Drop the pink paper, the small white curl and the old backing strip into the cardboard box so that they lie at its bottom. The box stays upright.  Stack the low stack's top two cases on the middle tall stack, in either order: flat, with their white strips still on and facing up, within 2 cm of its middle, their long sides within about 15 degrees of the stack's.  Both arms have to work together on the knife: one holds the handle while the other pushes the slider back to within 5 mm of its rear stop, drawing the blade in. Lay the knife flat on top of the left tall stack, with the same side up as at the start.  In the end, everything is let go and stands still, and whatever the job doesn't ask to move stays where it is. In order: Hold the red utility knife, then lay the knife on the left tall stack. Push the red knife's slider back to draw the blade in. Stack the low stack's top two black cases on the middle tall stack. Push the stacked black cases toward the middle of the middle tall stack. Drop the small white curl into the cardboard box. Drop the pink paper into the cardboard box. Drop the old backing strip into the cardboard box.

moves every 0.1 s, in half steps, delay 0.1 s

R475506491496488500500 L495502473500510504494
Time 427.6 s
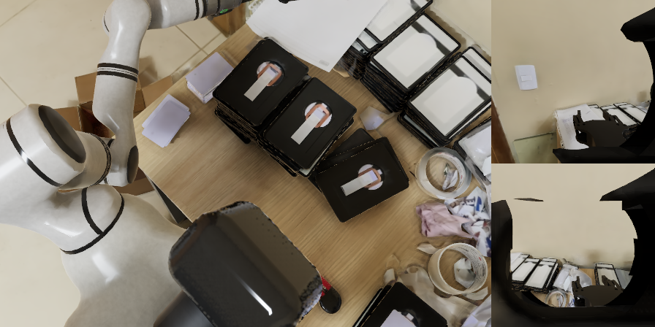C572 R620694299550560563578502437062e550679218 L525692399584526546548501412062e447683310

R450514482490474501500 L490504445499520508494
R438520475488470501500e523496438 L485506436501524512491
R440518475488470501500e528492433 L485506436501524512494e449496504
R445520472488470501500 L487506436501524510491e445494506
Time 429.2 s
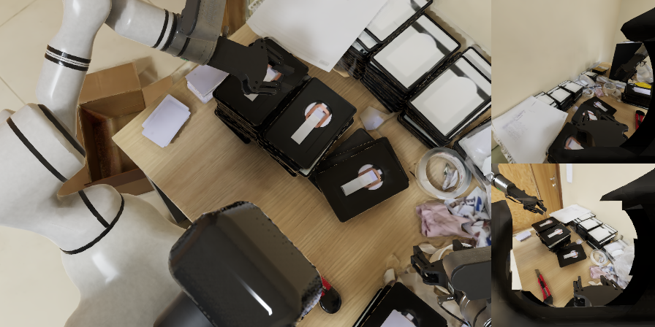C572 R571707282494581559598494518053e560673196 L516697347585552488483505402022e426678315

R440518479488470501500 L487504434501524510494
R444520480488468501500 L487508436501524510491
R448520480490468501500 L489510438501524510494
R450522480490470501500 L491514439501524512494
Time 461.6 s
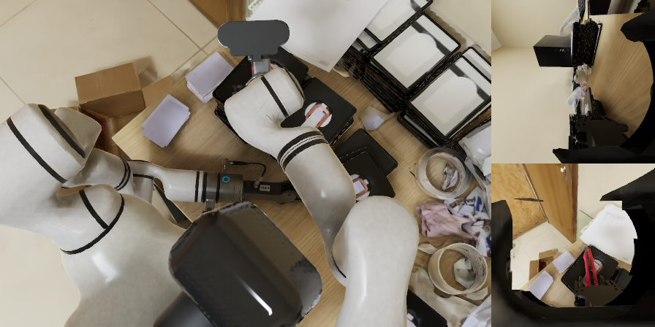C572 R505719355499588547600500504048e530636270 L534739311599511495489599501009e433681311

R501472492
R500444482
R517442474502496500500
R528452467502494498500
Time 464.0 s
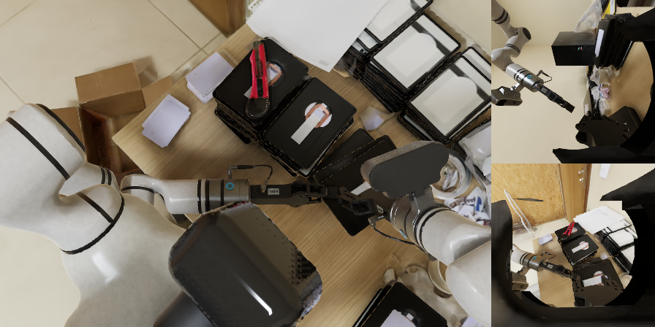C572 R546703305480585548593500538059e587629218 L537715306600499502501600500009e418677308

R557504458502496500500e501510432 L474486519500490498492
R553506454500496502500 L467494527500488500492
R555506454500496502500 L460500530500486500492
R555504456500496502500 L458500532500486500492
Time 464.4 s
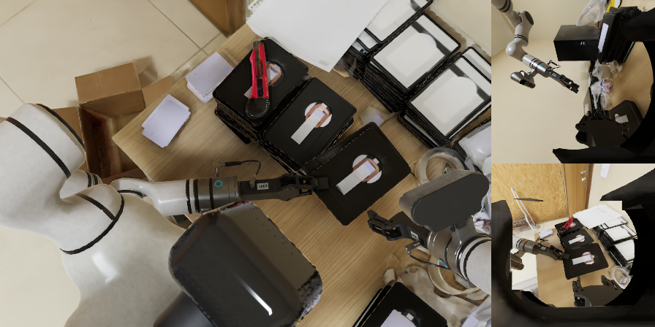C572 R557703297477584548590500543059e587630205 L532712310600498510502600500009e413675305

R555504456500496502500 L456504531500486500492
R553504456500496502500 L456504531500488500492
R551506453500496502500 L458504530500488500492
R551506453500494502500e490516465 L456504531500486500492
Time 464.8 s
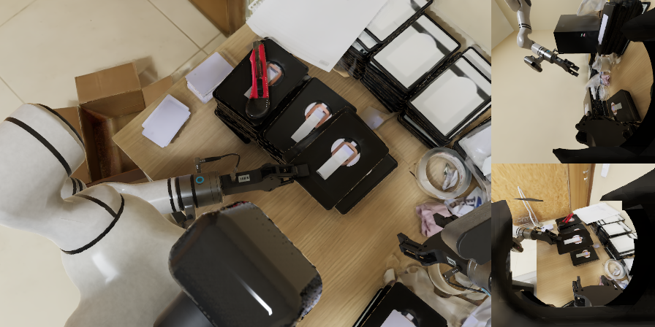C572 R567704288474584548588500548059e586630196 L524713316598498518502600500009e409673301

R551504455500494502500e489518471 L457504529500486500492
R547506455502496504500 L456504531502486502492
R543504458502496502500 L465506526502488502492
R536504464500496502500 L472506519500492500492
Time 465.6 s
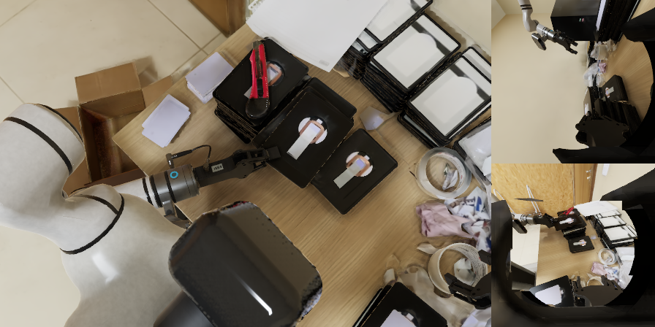C572 R583706275470583547584500554059e584633189 L513715324595499531501600500009e406671297

R518500486500498500500 L498506502
R513500489 L500502500
R511500491502498502500 L500504500500500500492
R509500491 L500504500
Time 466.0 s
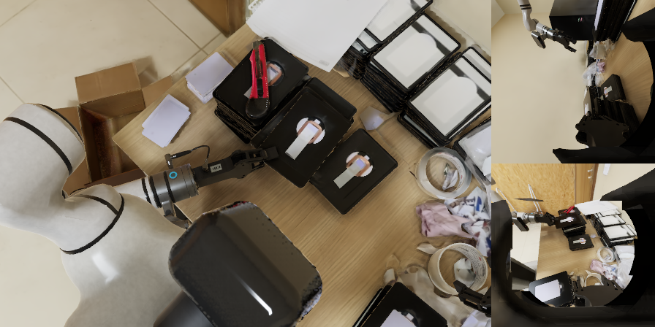C572 R586706272469583546583500555059e584633189 L512716324595499531501600500009e407672297

R509500491 L500504500
R509500491 L500502500500500502492
R505500494
hold
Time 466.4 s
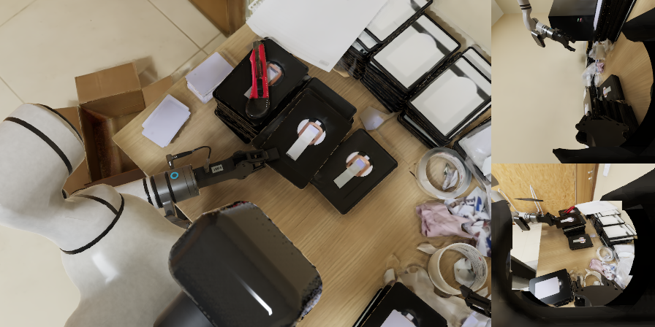C572 R588706271468583547583500556059e584633189 L513717324595500531500600500009e407672297

L496502502
L496500502
hold
hold
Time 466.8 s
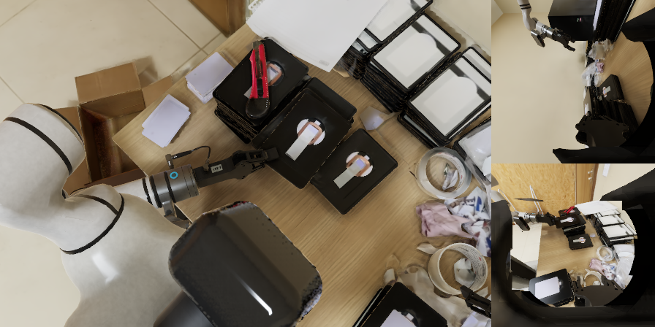C572 R588706270468583547583500556059e584633189 L512717324595500531500600500009e407672297

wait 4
R484504520497498494496 L500508500
R466510538493496487500 L500516502500498502492
R458512550494494485491 L502516500
R462512548496496485493 L502512498
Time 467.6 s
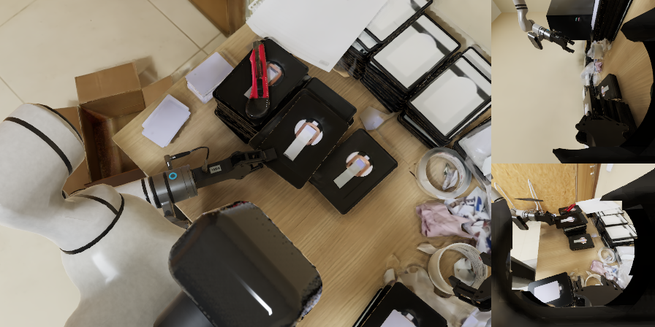C572 R583707275472586544583498556055e585632191 L512719325595501531499600500009e407672297

R462510550496496485489 L502506500
R460512550494496485492 L504504498
R460510552494494485489 L502504498498502500514
R458510552496494485493e505510565 L502504500498502500507
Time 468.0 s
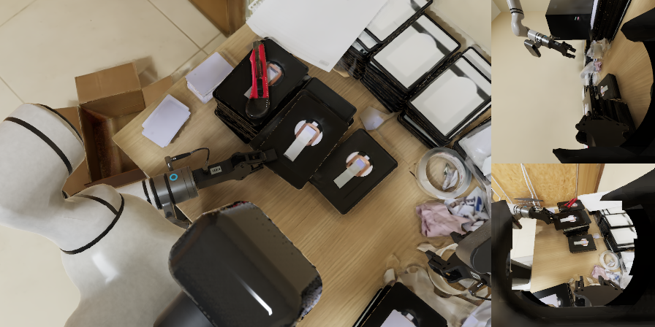C572 R575710284480590539581493558042e587631200 L512720325595501532499600500009e408673297

R458510552496494483489e500512568 L502504500500500500517
R454512549494494485492 L500504500500500502511
R456510551494494485489 L500502498500500502508
R456510551494494485493
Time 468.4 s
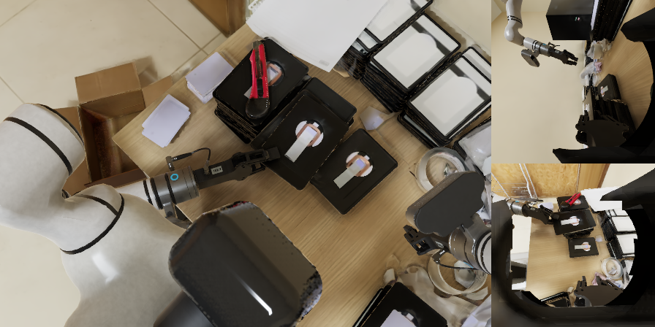C572 R567712294488593534579488560029e587632214 L512720325595501531499600500026e408673297

R454510551496494485489
R456512551496494485493
R456512551494494485489 L492502497
R454510551494494485493 L486502496
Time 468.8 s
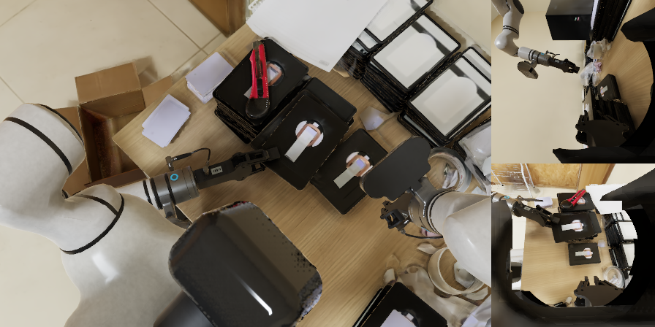C572 R559714304497595530576483562017e583632231 L512720325595501531499600500027e408673297

R452510551494494485491 L479500494
R452512549494496485495 L475500491
R455514545493496487490e442510572 L471500489
R457514542495494489494e441512562 L473500489
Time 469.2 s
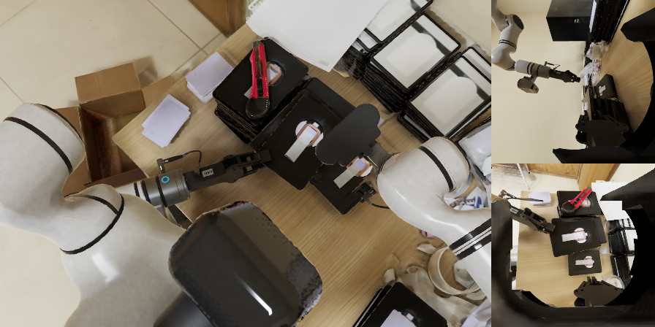C572 R550717314506597525573479564003e573632247 L508720323595501531499600500027e406672296

R460516534497496494500 L483500488
R465516528 L494502485
R471518523 L506500483500500498490
R472520521 L516500480500500498490
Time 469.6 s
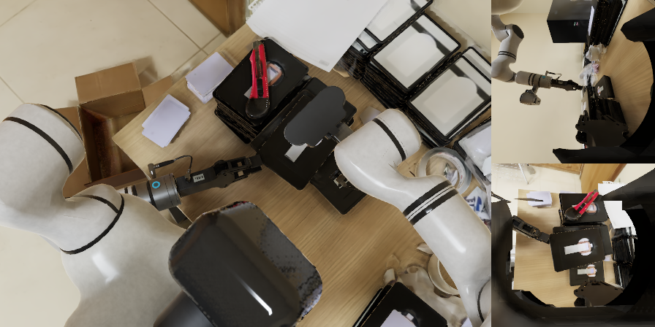C572 R543720320509597523572478566000e564634256 L505721321595502531498600500026e405671295

R476516517 L523500478500500498487
R478510516 L523502478498500500492
R484504514 L523502478498500500492
R485500512 L523500478500500500495
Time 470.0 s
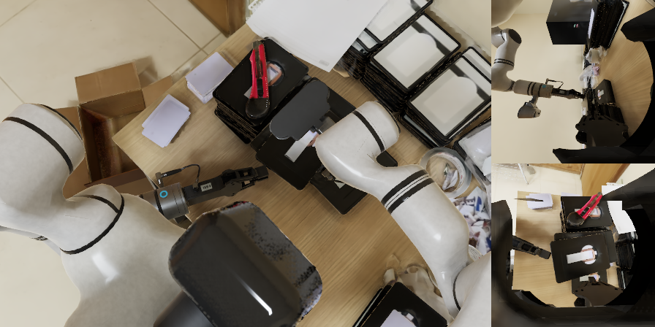C572 R539723323509597523571477566000e559635260 L508721317595501531499600500011e407673293

R487500513 L520500480500500500491
R485500512 L518498482498500498494
R485500510 L511498489
R487498511 L504498496
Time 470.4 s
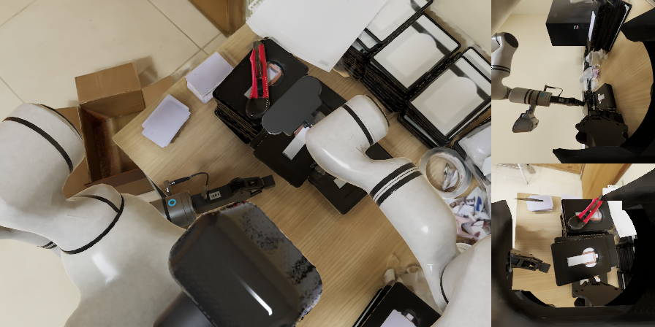C572 R537723325510597523571477566000e557635262 L512722314595501531499600499000e409674291

R498494502
R506492497
R509494495
R511494495
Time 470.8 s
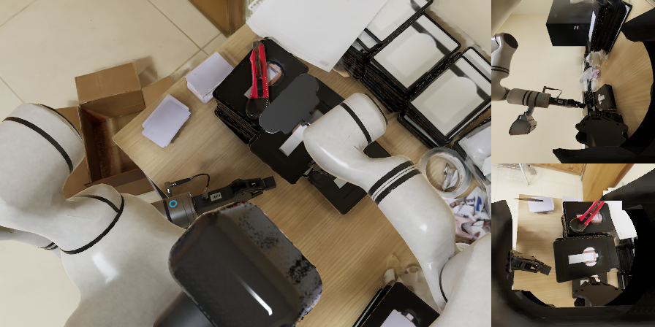C572 R536722326509597523571477567000e557635262 L512722314595501531499600499000e409674290

R509494495
R511492493
R511492493
R513492493
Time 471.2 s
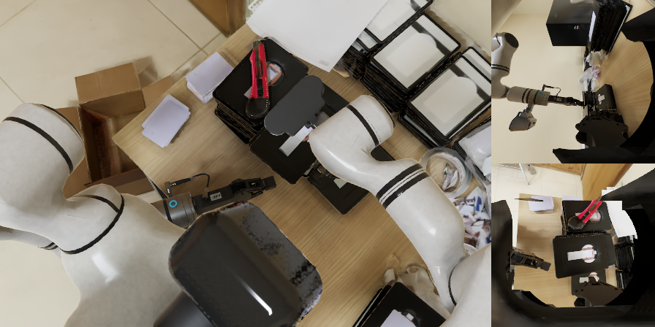C572 R538720324509597523571477567000e558634261 L512722314595501531499600499000e409674290

R509496495
hold
hold
hold
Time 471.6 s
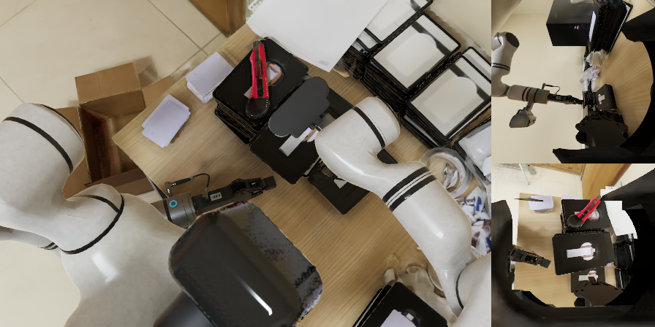C572 R539720323509597523571477567000e560634259 L512722314595501531499600499000e409674290

hold
R515504477498508502514 L505500507
R527508457495516506507 L510502515
R540512446493520505507 L514502520
R538512446491520505500 L514502518
R536512444491520505507 L514502518
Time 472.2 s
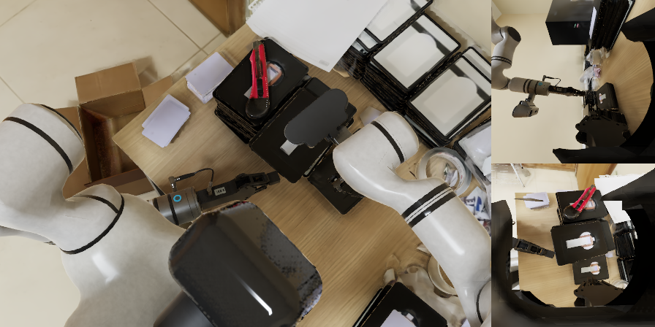C572 R544721315508598519579482559007e566635255 L514721316595501531499600499000e410675292

R536512446493520507506 L514502520
R536512444493520507508 L514502520
R536512444493522505506 L514502520
R534510445493520505508 L514502520
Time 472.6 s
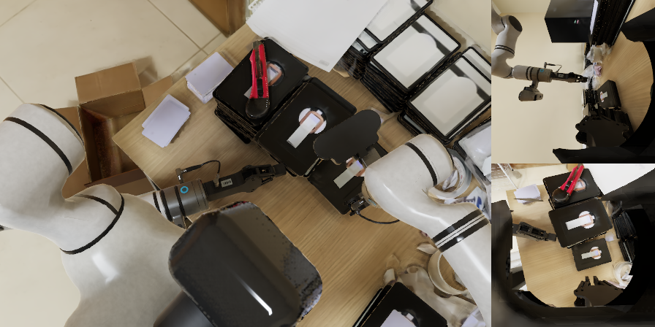C572 R551723304506599513587488548016e572637247 L517722320595501531499600499000e411675294

R534510445491520507506 L514500518
R534512447491520507508e521520458 L511502513
R532514449493520507506e519522458 L509502511
R528518451493520505508 L505502509
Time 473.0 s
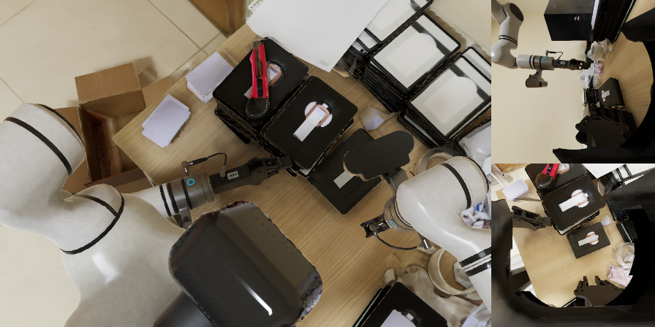C572 R557726293502600507593495535025e577639240 L519721323595501531500600499000e412676296

R527520457493522505506 L503502506
R521530460496512504500 L497502494
R518538462498506502500 L490500483
R512544467 L486498478
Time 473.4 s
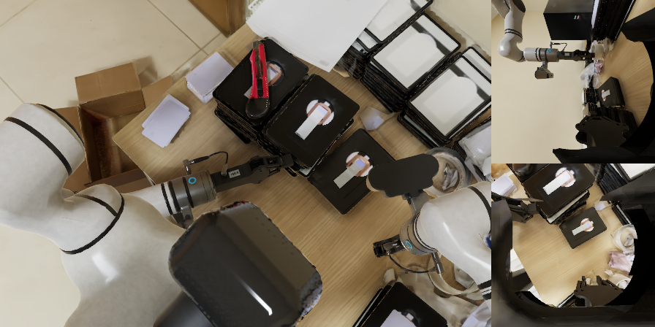C572 R562731285500600504597499525032e579642233 L519721323595501531499600499000e412676296

R508542479 L490498483
R504536484 L491500487
R501522492 L495500493
R501518494 L496500498
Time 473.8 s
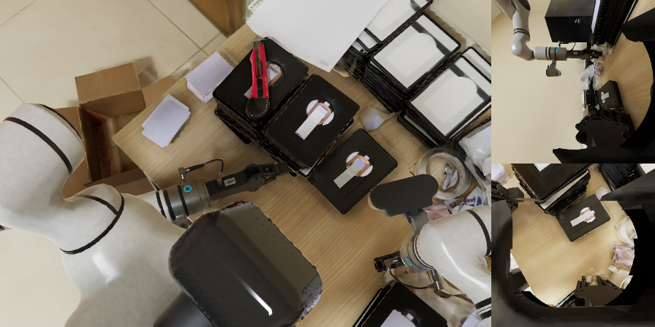C572 R563738280500600503597499524032e580646228 L518721320595501531500600499000e411675294

R500520496
R501520492
R501516494
R501516494
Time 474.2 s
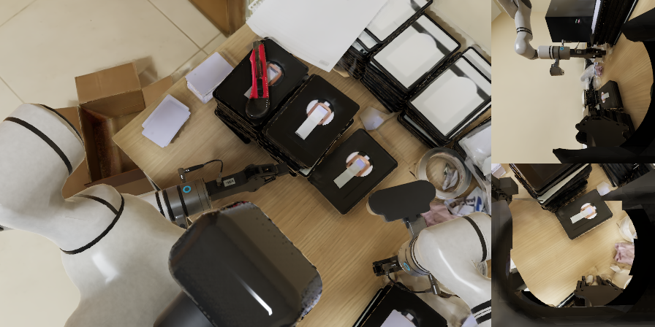C572 R563741279500600503597499524032e579648227 L517721320595501531500600499000e411675294

R501516494
R501516494
R502512496
R500508498
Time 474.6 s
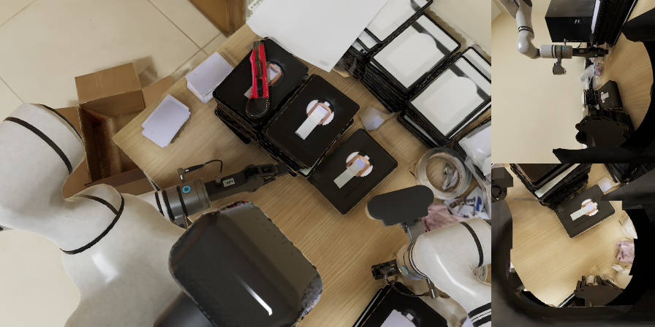C572 R564744278500600503597500524032e579649226 L517721319595501531499600499000e411675294

Re496510498
hold
hold
hold
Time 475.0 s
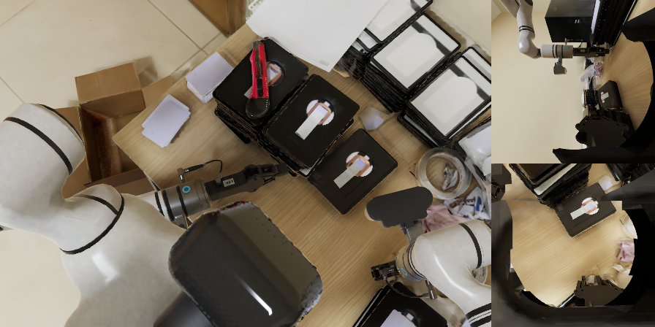C572 R564745278500600503597500524032e578651226 L517721319595501531499600499000e411675294

hold
R502506502
R504512502
R502512502
R500512500
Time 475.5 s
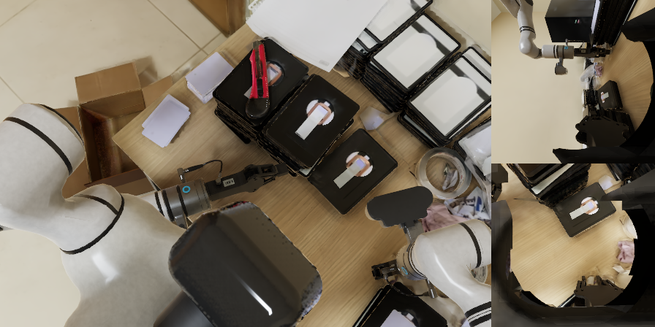C572 R564746278500600503597499524032e578651226 L517721319595501531499600499000e411675294

R500514500
R500514500
R500514500
R502514500
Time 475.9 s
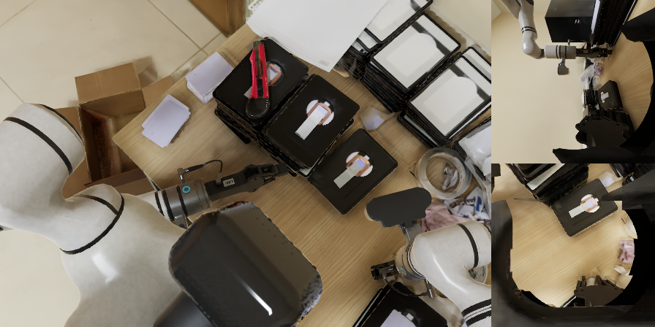C572 R564748279500600503597499524032e577652226 L517721319595501531499600499000e411675294

R502512500
R500510500
R498506500
R500504498
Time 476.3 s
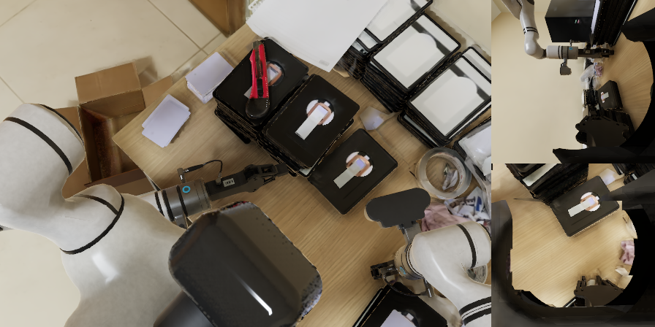C572 R565750279500600503597499524032e577653226 L517721319595501531499600499000e411675294

R500504498
R500506498
R500506498
R500504498
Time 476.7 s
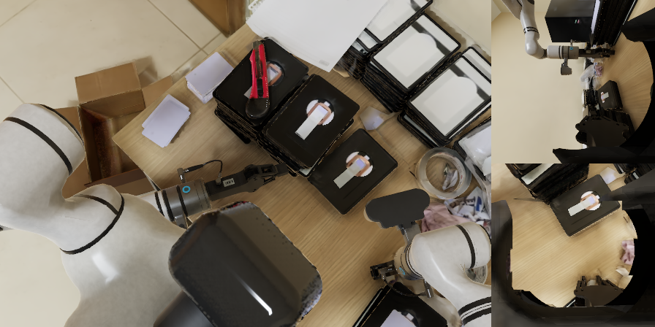C572 R565751279500600504597499524032e576654226 L517721319595501531499600499000e411675294

R500504498
R500504498
R500500500
hold
R500498500
R500496500
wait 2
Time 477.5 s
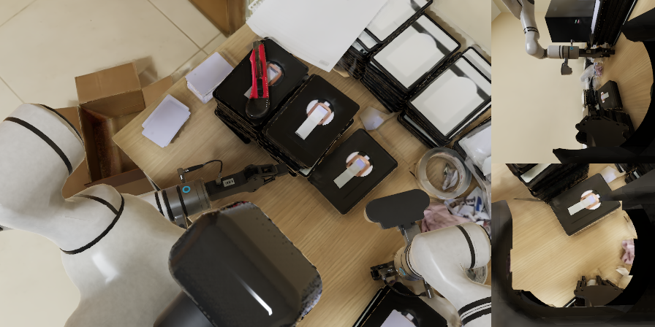C572 R565751278500600503597499524032e576654226 L517721319595501531499600499000e411675294

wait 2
R498500500500500500495
R498504500500500500495
R500506500500500500494
R500506500500500500494
